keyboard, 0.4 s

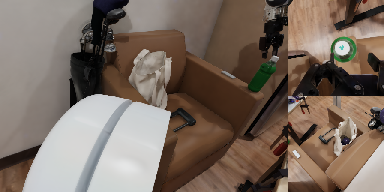R 666 280 784, 21 93 -31, -91 7 -40, 71. Camera 482, 6 60 80, 100 -9 0

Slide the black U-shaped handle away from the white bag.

> a24 r44 s2 x1
